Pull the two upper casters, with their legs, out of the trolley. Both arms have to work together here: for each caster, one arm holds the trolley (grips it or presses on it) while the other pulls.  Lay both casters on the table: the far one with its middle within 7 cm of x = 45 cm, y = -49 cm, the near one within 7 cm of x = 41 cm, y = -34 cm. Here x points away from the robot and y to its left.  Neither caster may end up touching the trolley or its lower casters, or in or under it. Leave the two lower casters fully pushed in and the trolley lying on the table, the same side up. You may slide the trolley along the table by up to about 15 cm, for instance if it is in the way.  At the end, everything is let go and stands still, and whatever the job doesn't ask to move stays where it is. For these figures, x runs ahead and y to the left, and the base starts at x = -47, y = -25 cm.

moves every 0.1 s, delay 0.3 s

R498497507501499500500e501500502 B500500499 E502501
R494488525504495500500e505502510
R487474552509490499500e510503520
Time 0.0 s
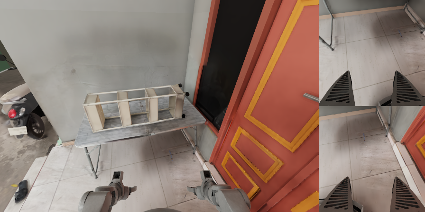C533 R561716346497587549600501503119e555610231 L451715345502587549600496502119e439609228 E500533

R483459576514486497500e515503531
R479445592517482496500e519502541
R478433601519478494500e524499550
R478422604520475491500e528494557
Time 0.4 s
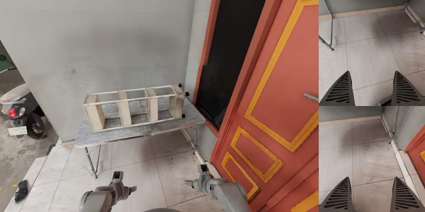C533 R556708363491582557599500516119e558610238 L451715345502587549600496502119e439609228 E500533

R481415600520473488500e531488562
R488411593519472484500e534481565
R498412583517472480500e536473566
R513415572514473477500e537466564
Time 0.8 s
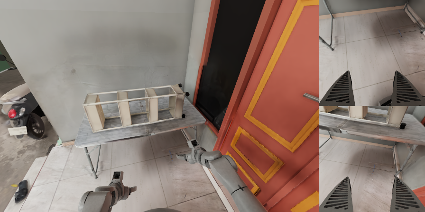C533 R543681400476567570587483547119e568608258 L451715345502587549600496502119e439609228 E500533

R530420562511476475500e537459559
R547425552508480473500e537454553
R564430542505484472500e536450546
R579433533503488472500e534449537
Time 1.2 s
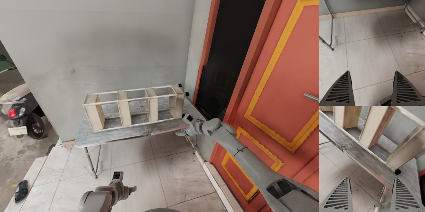C533 R544651427466563570553451570119e581596281 L451715345502587549600496502119e439609228 E500533

R588437524501492473500e531450529
R590442514499496476500e528453522
R585448507498499480500e524458516
R575455502498500483500e519465510
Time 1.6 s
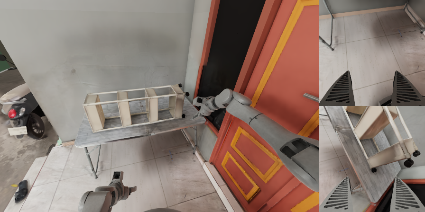C533 R571628438479572566516436575119e593579296 L451715345502587549600496502119e439609228 E500533

R558465499498501488500e514474507
R535477498499501493500e508484504
R516489499500501497500e503493502
R505497500
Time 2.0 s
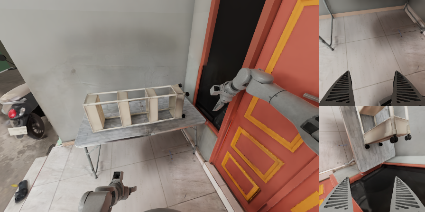C533 R599613439496578563500437578119e601566301 L451715345502587549600496502119e439609228 E500533

hold
hold
hold
hold
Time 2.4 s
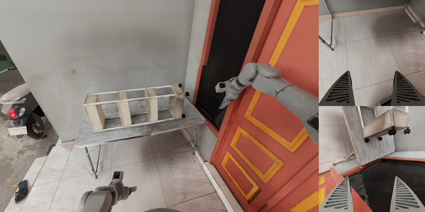C533 R603610439499578563499437578119e603563301 L451715345502587549600496502119e440609228 E500533

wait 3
L506482519506501501500e503500500
L523432562521502503500e510501499
L543365601537503504500e518501498
L531400568527501502500e513501498
L530379558529499500500e514500497
L533348554534498499500e517500496
L524387537525499498500e512500498
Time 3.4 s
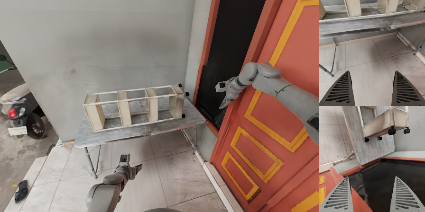C533 R603610439499578563499437578119e603563301 L461679373500565576600501499119e444610228 E500533

L508438513513498498500e506500498
L504471504506499499500e503500498
L503484502503500499500
hold
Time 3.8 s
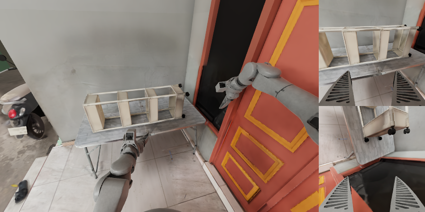C533 R603610439499578563499437578119e603563302 L469638388499537593600500501119e448610227 E500533

hold
hold
hold
hold
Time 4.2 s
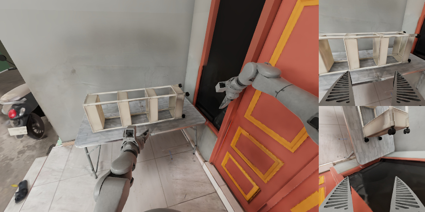C533 R603610439499578563499437578119e603563302 L470634389499534594600499501119e449610227 E500533

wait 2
B505499503
B510499505
B515498507
B519498508
B520497509
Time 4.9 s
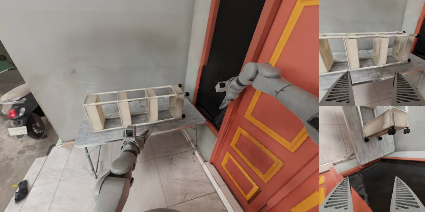C533 R603610440499578563499437578119e602563303 L470634389499535594600499501119e449610228 E500533

B521497509
B521496509
B521496509
B521496509
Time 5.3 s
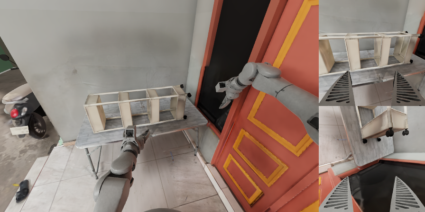C534 R599613440498578563499437578119e600566302 L466637388498535594600499502119e446613227 E500533

B521496509
B521496509
B521496509
B522496509
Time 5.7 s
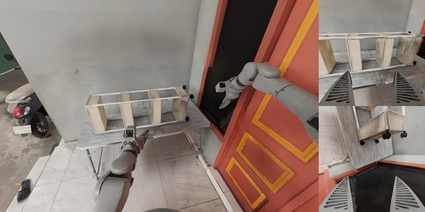C533 R602610443499578563500437578119e599563305 L468634394500535594600499500119e444610233 E500533

B522496509
B522496509
B521496509
B521496509
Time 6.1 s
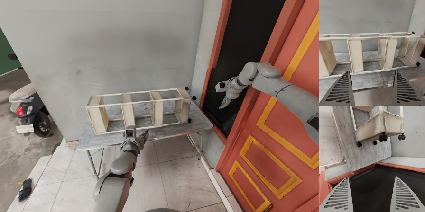C533 R601609440499578563499437578119e601562302 L468633389499535594600499501119e447609227 E500533

B521496509
B521496509
B521496509
B521496509
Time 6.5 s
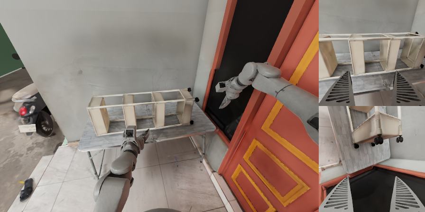C533 R602609443498578563498437578119e603562305 L469633391498535594600499502119e449609229 E500533

B521496509
B521496509
B521496510
B522496510
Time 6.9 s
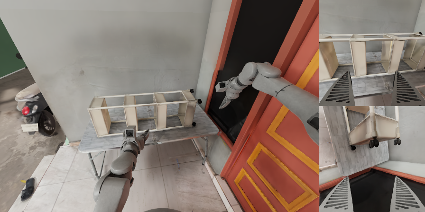C533 R602611442498578563499437578119e602565304 L469635390498535594600499502119e449611229 E500533

B522496510
B522496509
B521496509
B521496509
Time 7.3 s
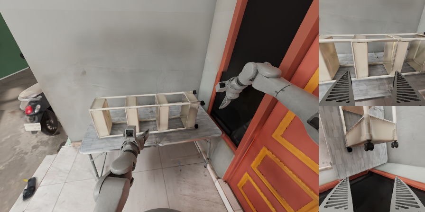C533 R602609441499578563499437578119e601562303 L469633391499535594600499501119e447609229 E500533

B521496509
B521496509
B521496509
B521496509
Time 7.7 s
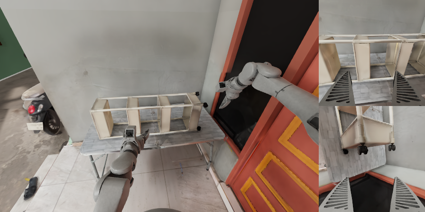C533 R603608441498578563499437578119e603562303 L470633390499535594600499501119e449608228 E500533

B521496509
B521496509
B521496509
B521496509
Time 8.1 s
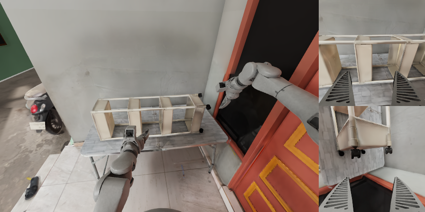C533 R598611440498578563499437578119e598564302 L465635389499535594600499502119e444611227 E500533

B521497509
B521497509
B521497509
B522497510
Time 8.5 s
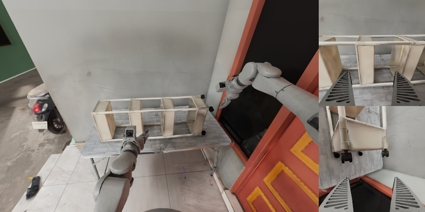C534 R597612440498578563499437578119e597565302 L464636388498535594600499502119e444612226 E500533

B522497510
B522498509
B522498509
B522498509
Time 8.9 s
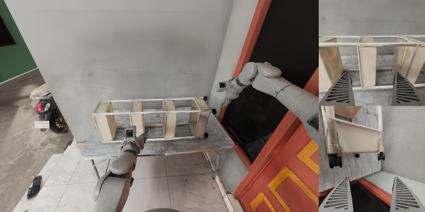C534 R603609441498578563499437578119e603562303 L470633389498535594600499502119e449609227 E500533

B521498509
B521499509
B521499509
B522499509
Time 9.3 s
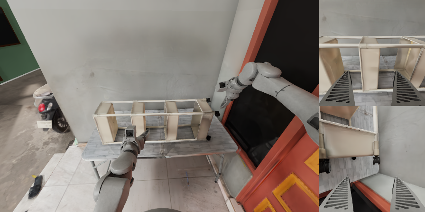C534 R601609442497578563497437578119e603562304 L469633388497535594600499504119e451609227 E500533

B522499509
B517499507
B512500504
B507501502
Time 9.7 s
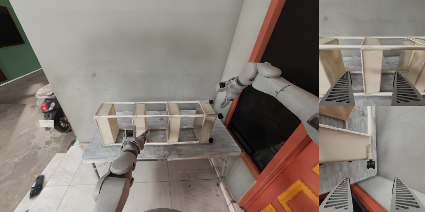C533 R606606443498578563499437578119e607559304 L473630391498535594600499502119e453606229 E500533

hold
hold
hold
hold
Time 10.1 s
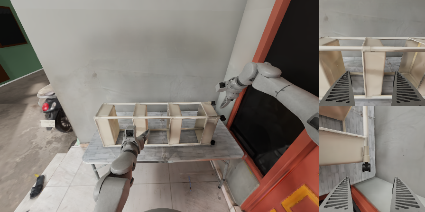C532 R602607443498578563499437578119e602561305 L469631391499535594600499502119e449607230 E500533

R497504500499500500460 L501501506
R494507500499500500460 L501502512
R493509500500500500460 L501502516
R494510499500500499481 L500501516
R496509499500500499490 L498501512e493501512
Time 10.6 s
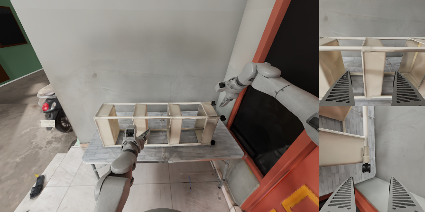C532 R601608443498578562499438578075e602561305 L470632393499535594600499501119e449607232 E500533

R495509500 L497501512501500500500e492501512
R494510500 L498502514
R492511499499501500500 L500501516
R493511499 L499500517
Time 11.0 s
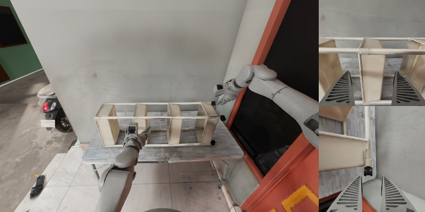C532 R600611443498578563499437578055e601562305 L470633398499535594600499501119e448608237 E500533

R495509499e502499499 L498499513
R497509502e500498501 L497498511501500500491
R500504507 L497498512501500500491
R499505506500500500460 L496498510500500500460
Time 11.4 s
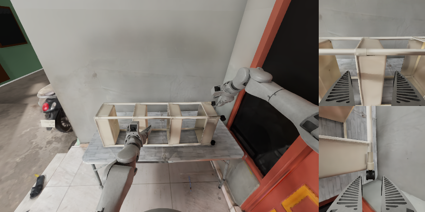C532 R597615442499579562499438579055e600563305 L471633403499534594600500501119e448608242 E500533

R498505504500500500460 L496498508500499500460
R499501503500500500463 L497501504500499500460
R499501501500500500476 L498501502500499499460e494500503
R499501500500499500476 L497501501500500500460e493500502
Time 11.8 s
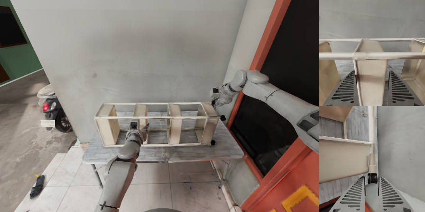C532 R597617445499578562500438578025e599563306 L471633406500534594600500500083e447608245 E500533

R500501499500500500476 L497500501500500500460
R506501499 L498500501
R512501499 L498500501
R517501499 L498500501
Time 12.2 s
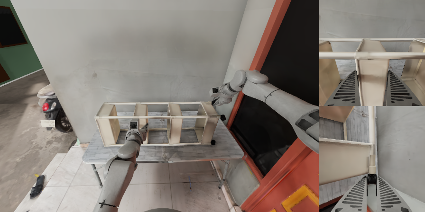C532 R597617445499578562499438578025e599563306 L471633407500534594600500500083e446608245 E500533

R516501499 L497500501
R517500499 L497500500
R515498500 L497500500
R518497500 L497500500
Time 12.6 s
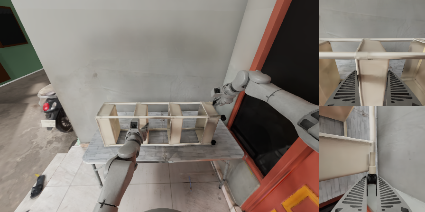C532 R601617445499578562500438578025e599562306 L471633407500534594600500500083e446608246 E500533

R516496501 L498501500
R516496501
R516496501
R516495501
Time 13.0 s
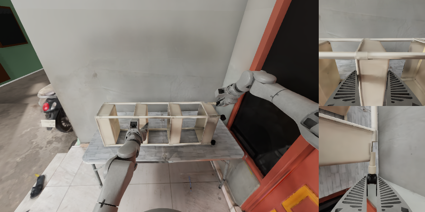C532 R606617444499579562499438579025e600561306 L471633407500534594600500500083e446608246 E500533

R516495501
R510496501
R508493501
R508490501 Le495500501
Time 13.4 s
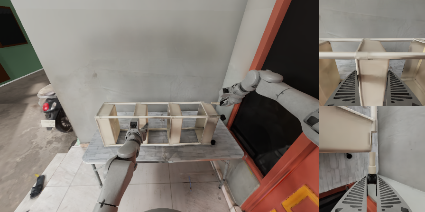C532 R613617444499579562499438579025e601559307 L471633407500534594600500500083e446608246 E500533

R511488501 Le495500501
R510489500
R509490500 L503500500
R509491500 L503500500
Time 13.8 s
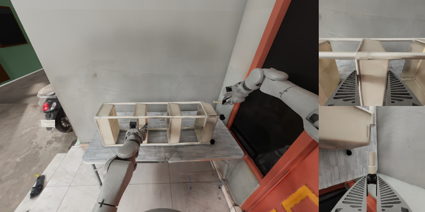C532 R616614445499578562499438578025e601557308 L470633407499534594600499501082e446608246 E500533

R507492500 L503500500
R506493500 L503500499
R506494500 L502500499
R505494500 L502500500
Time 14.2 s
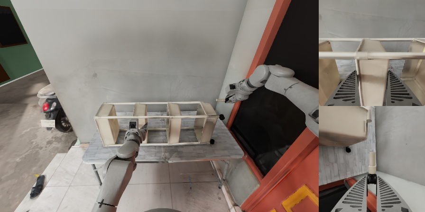C532 R619610445499578562500438578025e601555309 L470633407499534594600499501082e445608246 E500533

R504495500 L502500500
R503496500
R502496500
R502496500
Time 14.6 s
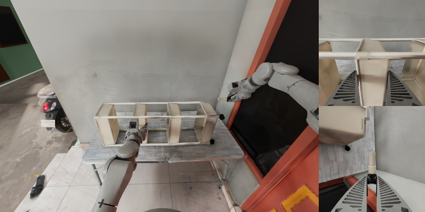C532 R622608445499578562500438578025e601553309 L470633407499534594600500501082e445608246 E500533

R502497500
R502497500
R501497500
R501498500
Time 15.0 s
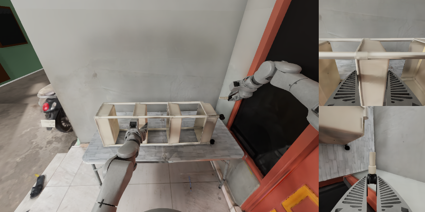C532 R623607445499578562500438578025e601552310 L470633407499534594600500501082e445608246 E500533

R501498500
R502498500
R501498500
R501499500
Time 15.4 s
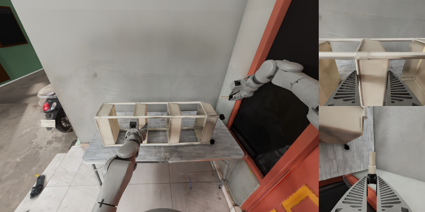C532 R624606445499578562500438578025e600551310 L470633407499534594600500501082e445608246 E500533

R501499500
R502498500
R502498500
R502498500
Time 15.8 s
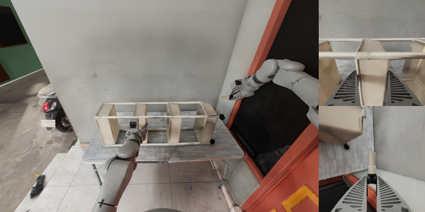C532 R625605445499578562500438578025e600550311 L470633407499534594600500501082e445608246 E500533

R501499500
R501498500
R502499499
hold
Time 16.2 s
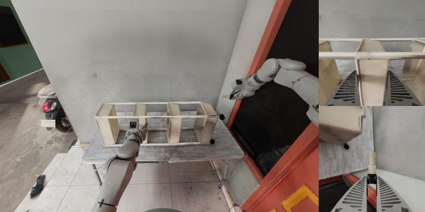C532 R625604445499578562500438578025e600549311 L470633407499534594600500501082e445608246 E500533

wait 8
R501505499e501503498
R503520494e507512491
R505541486e516525479
R505562475499501500490e523535466
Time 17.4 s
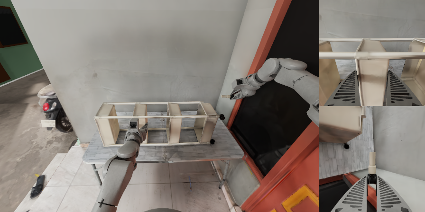C532 R626604445499578562500438578025e601551310 L470633407499534594600500501082e445608246 E500533

R505577462e527539455
R501587448497501499490e530537446
R497591435495500500490e530530441
R493589425493500500490e527521441
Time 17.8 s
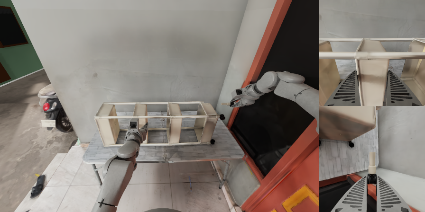C532 R627624437500578563499437578025e608560299 L470633407499534594600500501082e445608246 E500533

R490582421492500500490e524513444
R488570425492499501490e520506452
R489553437494499501490e515501463
R493533458496500500490e509499476
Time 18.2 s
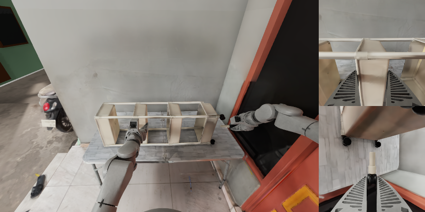C532 R625656412500582558499442582025e619569279 L470633407499534594600500501082e445608246 E500533

R496516479e504499490
R498505494
hold
hold
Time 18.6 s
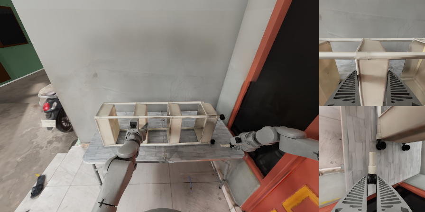C532 R622670395499585553498447585025e623570268 L470633407499534594600500501082e445608246 E500533

hold
hold
hold
hold
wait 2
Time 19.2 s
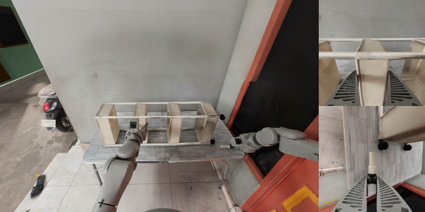C532 R622670395499585553498447585025e623570268 L470633407499534594600500501082e445608246 E500533

R499505502
R498510503500500501490
R498511505
R499506505
R499503504
R500500503500499500532
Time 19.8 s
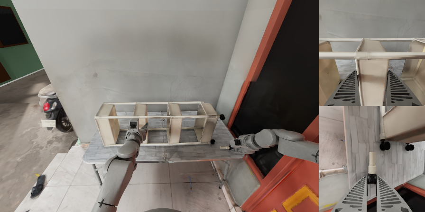C532 R622674395498585552500448585025e622571269 L470633407499534594600500501082e445608246 E500533

R500500501500499500532
R500499500500500500528
R500497499500500499506
R501492496
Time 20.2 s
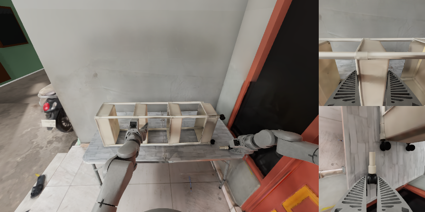C532 R621674396498585552500448585049e622572269 L470633407499534594600500501082e445608246 E500533

R502489493
R502486493
R502486492
R502486492
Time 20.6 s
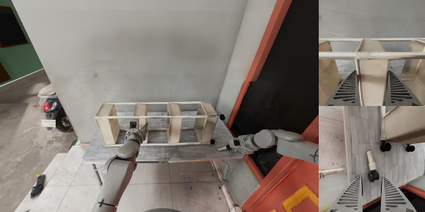C532 R621672394498585553499447585054e623570268 L470633407499534594600500501082e445608246 E500533

R503487493e505496491
R502492496e502500494
R501504493
R501502497
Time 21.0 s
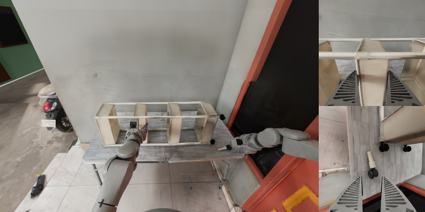C532 R621665393498585553499447585054e626567265 L470633407499534594600500501082e445608246 E500533

hold
hold
hold
R500496502e500500500
